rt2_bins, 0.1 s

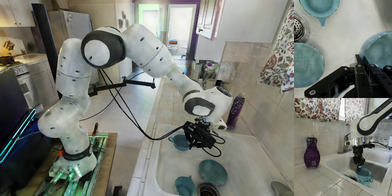R 558 19 -2, -18 13 -98, -71 67 22, 3. Camera 307 -515 553, 3 89 -46, 100 -3 2

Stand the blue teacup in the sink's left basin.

0 128 126 118 128 128 127 255
